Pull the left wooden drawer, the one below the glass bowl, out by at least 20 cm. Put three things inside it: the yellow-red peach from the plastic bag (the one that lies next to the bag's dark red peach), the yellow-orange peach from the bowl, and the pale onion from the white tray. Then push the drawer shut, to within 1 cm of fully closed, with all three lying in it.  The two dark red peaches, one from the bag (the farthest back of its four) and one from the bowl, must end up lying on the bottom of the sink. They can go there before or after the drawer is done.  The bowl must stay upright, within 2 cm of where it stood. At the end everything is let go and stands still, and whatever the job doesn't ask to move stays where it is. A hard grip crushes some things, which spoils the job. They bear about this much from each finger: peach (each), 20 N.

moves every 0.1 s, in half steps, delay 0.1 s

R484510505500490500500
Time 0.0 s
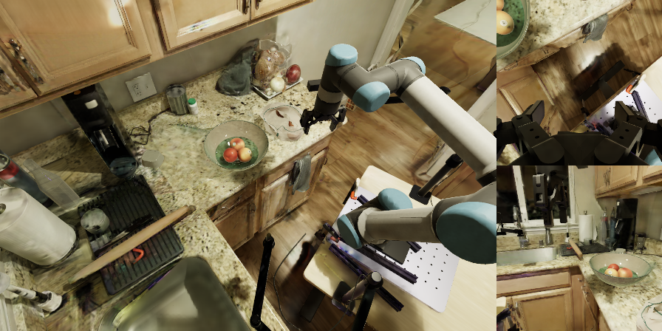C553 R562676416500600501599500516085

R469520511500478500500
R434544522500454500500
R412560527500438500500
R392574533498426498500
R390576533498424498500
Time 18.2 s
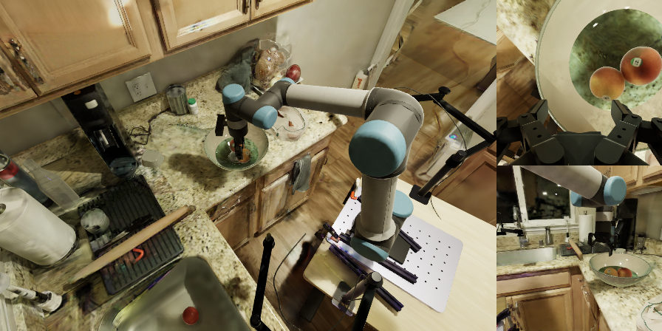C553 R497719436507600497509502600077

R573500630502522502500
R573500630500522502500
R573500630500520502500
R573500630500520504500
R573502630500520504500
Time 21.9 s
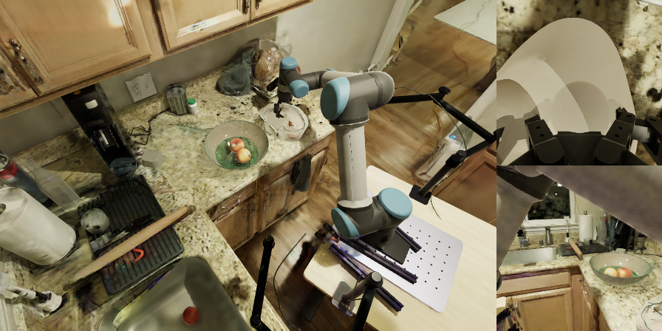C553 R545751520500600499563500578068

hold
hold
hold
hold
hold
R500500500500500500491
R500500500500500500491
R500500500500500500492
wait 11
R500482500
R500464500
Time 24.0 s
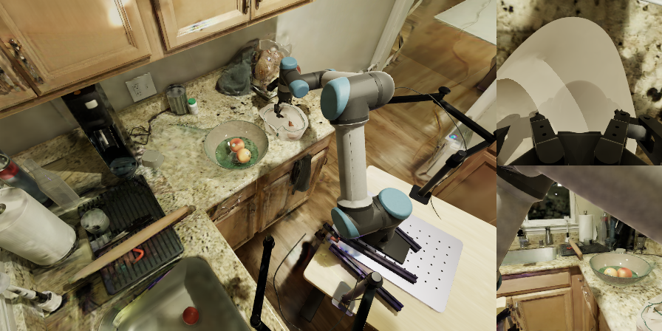C553 R545751520500600499563501578059

R500424500
R498398500
R498372498
R496368494
R486386475
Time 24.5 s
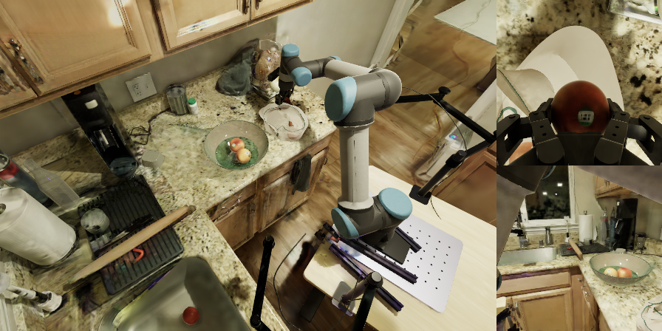C553 R546730519500600499563501578059

R476408456
R476444452
R481464459
R488484479
R491490489
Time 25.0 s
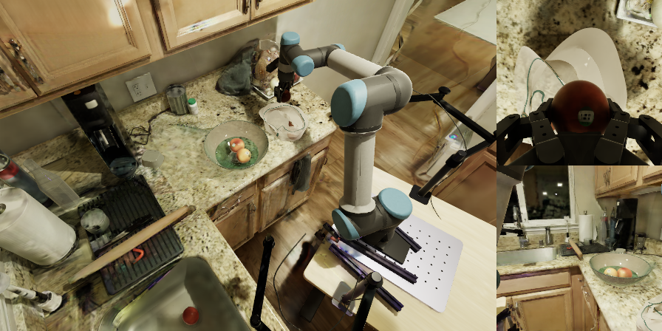C553 R542718511500600499563501578059

R496494498
R496496498
R496496498
R496496498
R498496498
hold
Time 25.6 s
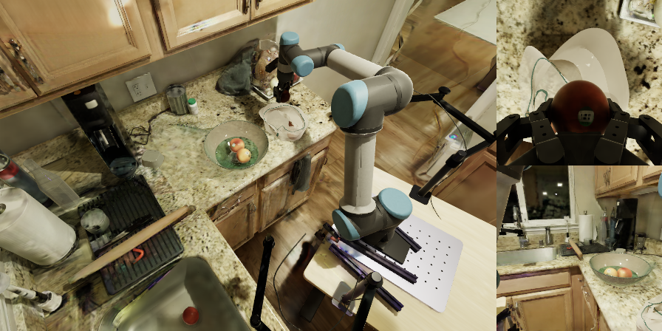C553 R541718511500600499563501578059

hold
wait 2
R491500483500496500500
R479500464500494500500
R455502423500486498500
R441502399498480496500
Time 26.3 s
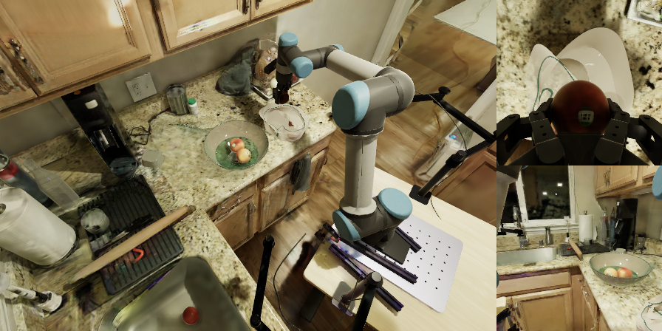C553 R538717505500600499560500580059

R429504375498474494500
R427504372498474496500
R427504368498474496500
R427504368496474496500
R427504370496474494500
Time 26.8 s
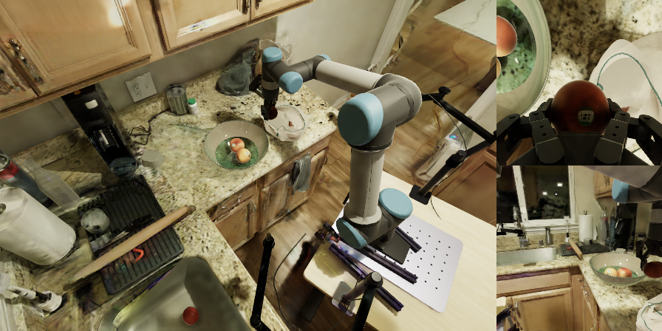C553 R521718476504600497543501590059

R427506370498474494500
R427504370498474494500
R429504367498474496500
R427504368496474496500
R429506367498474496500
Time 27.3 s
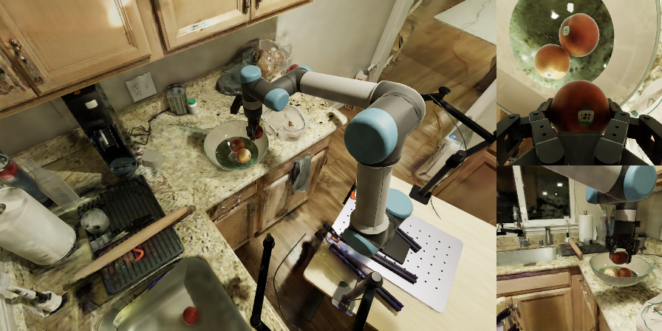C553 R505718447508600496524502597059

R427506370498474494500
R427506370498474494500
R427508370496474494500
R427508370496474496500
R429512369496474496500
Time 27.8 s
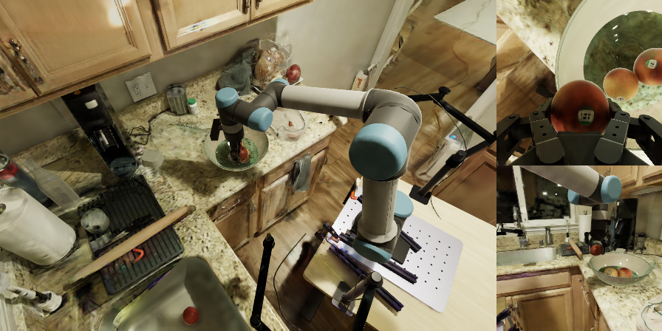C553 R488719417512599496503504600059

R431514369498476494500
R435518365498474494500
R439522365498474494500
R443526364496474494500
R445530364498474494500
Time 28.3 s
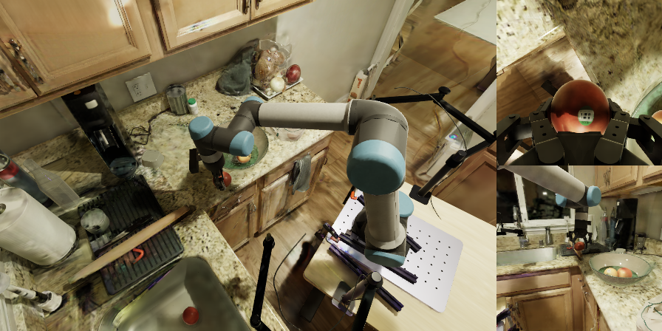C553 R474722387516599497483506598059

R448534362498474494500
R452538359498474496500
R458542361496474494500
R462544361496474494500
R464546360498474494500
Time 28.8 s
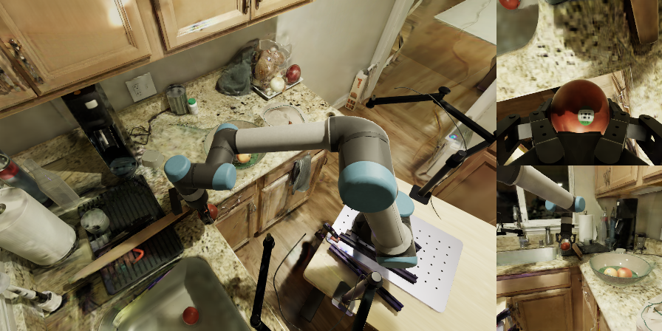C553 R463729355520598498464509593059

R464548360498474496500
R464550360498474496500
R466552360496474494500
R475570372498476494500
R484590383498480494500
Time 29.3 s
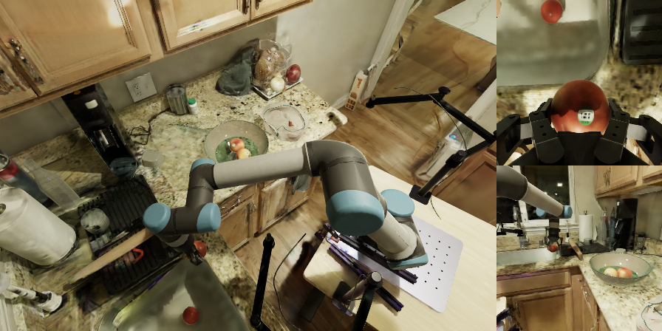C553 R455739324523597500446513584059

R503620413500488498500
R513636435
R524648456
R527650462
R529652465
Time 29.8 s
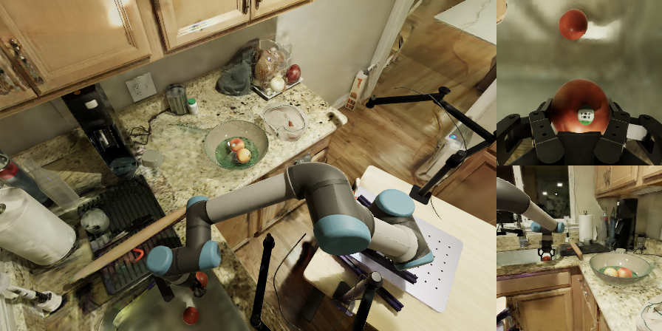C553 R458767309523597501442513581059

R531654463
R529644465
R528632470
R522602478
R519580482
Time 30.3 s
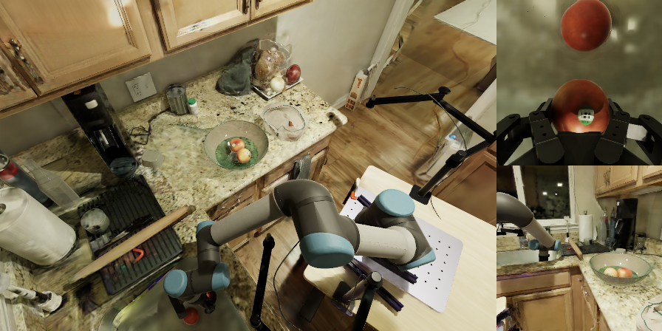C553 R463796301523597501442513581059

R511556493
R508552497
R504544502
R504540500
R502526500500500498525
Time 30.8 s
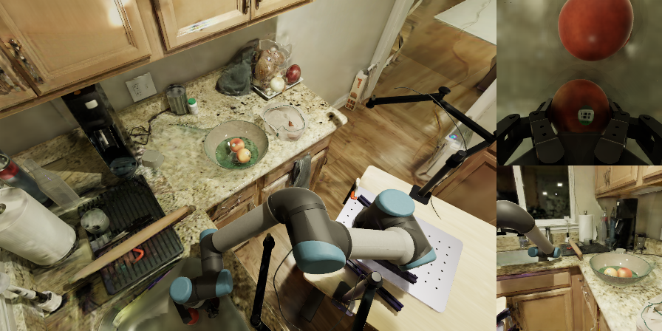C553 R464806300524597501442513581059

R502516502500500498525
R500508502500500498524
R502508502500500500512
R502508502
R504508504
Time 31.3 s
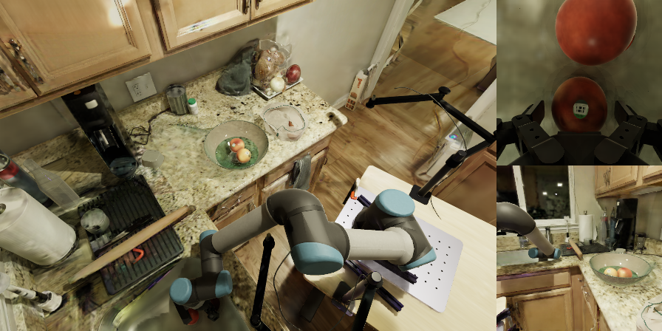C553 R464807300524597501442513581085

R502504502
R502504502
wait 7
R500478500
R500456500
R495410506
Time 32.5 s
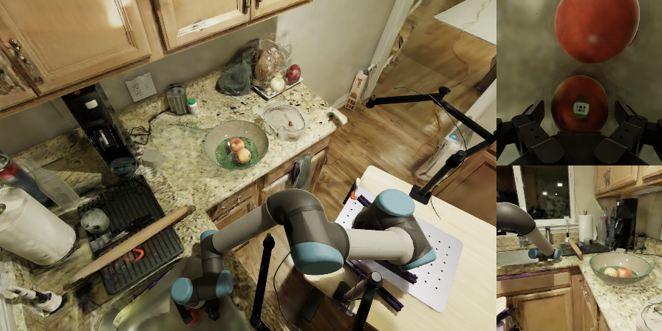C553 R465805300524597501442513581085

R491382513
R480354526
R475350534
R469346543
R469346543
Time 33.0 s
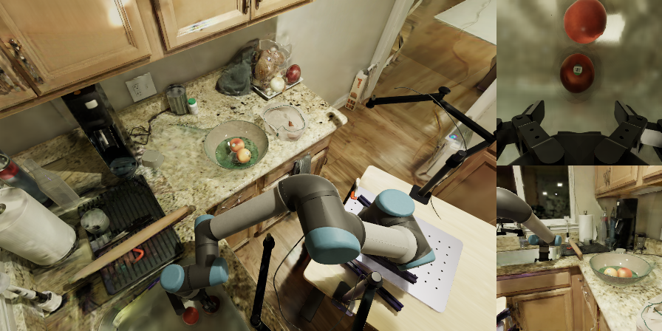C553 R461777306525597501442514581085

R472348547
R474350548
R488372571503500508495
R499396588505498514495
R522436619512498523486
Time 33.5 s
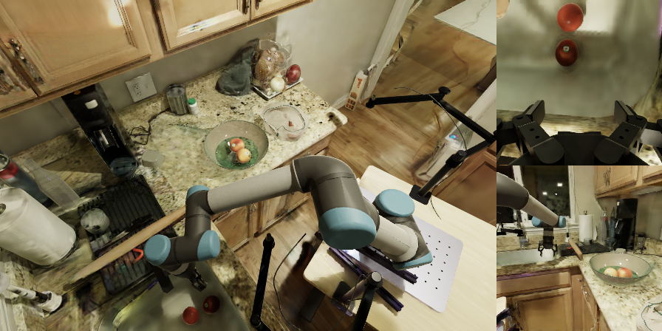C553 R458748320522598503442511581080

R535460632514498527490
R546480645517498531481
R546484645517498531490
R548486646517498531482
R550488644516498529491
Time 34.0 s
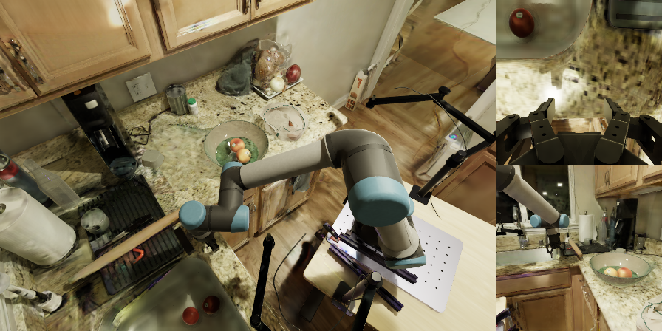C553 R468744351500599515441488580059

R554502640517498531481
R557516636519498533489
R564548619531498536490
R567570605545498538500
R569596579551500538500
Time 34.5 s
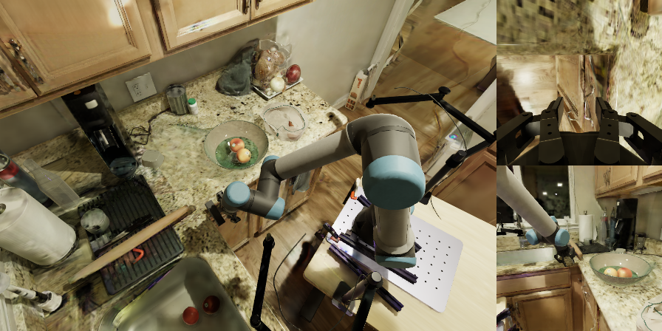C553 R481752380475591534446458573040

R570608566549500538500
R547602554539500529500
R526592552530500522500
R501564540515500511500
R492544529506500503500
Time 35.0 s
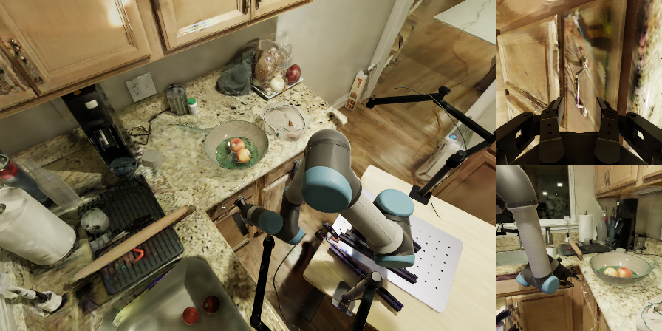C553 R491774393458570557458429556040

R489516515
R495506506
hold
hold
R498498500
R498498500
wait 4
R491508509500500500493
R483520515500500500493
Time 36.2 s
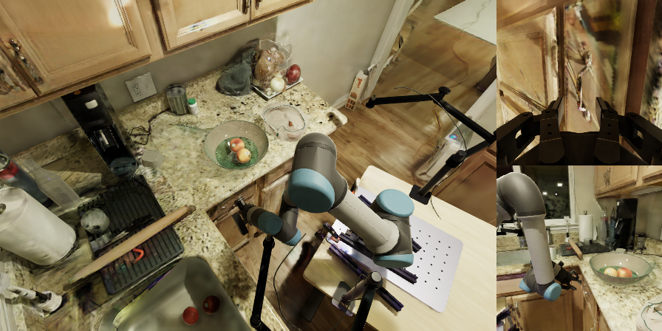C553 R489776395458570558458428556039

R478530524500500500485
R478534524500500500491
R482530522500500500492
R485526517
R491518515
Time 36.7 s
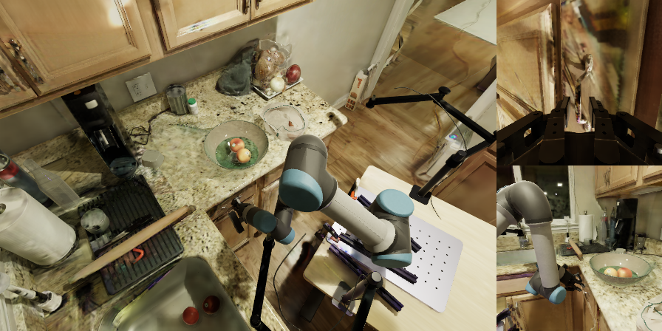C553 R485782399457570558459428556024

R491518515
R493514511500500500490
R495514508500500500490
R496510504500500500491
R498510504
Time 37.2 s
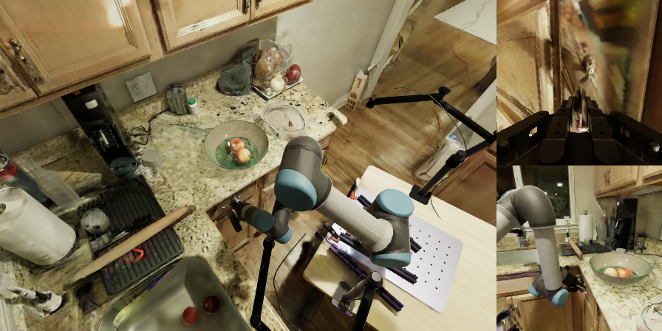C553 R483785402457569558459428556014

R498506502
R500504502
hold
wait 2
R507504493498500498500
R513506485
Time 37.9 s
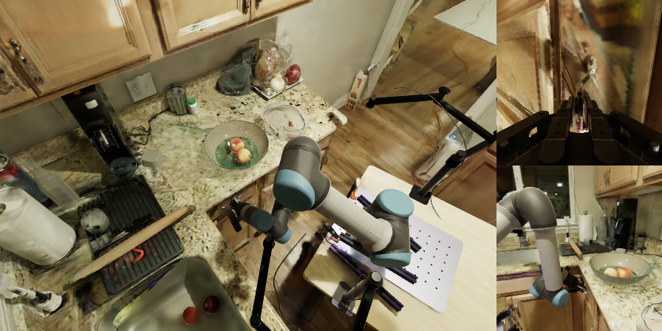C553 R483786402457570558459428556014

R522504472494500497500
R527502464492500495500
R542502444485500489500
R548504432481500486500
R563504412474500480500
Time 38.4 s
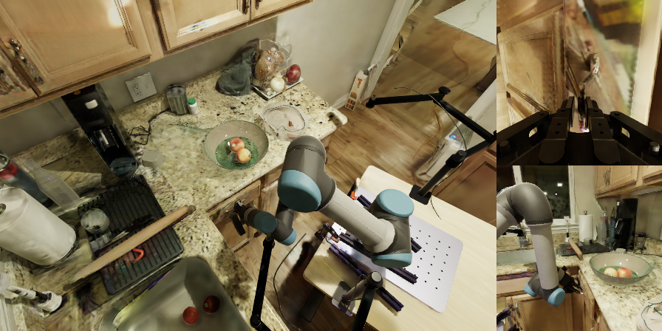C553 R490786393461576552455435562014

R570504404472500478500
R579502391476498482500
R583502387481498486500
R581502389491498493500
R577502393496500496500
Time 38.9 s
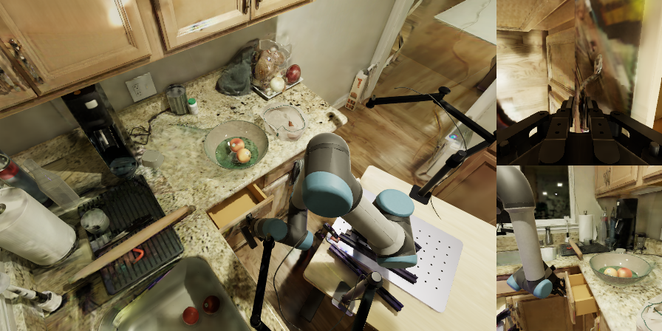C553 R506786371471588539448452571014

R567502408
R561502419
R547500436
R540500449
R527500464
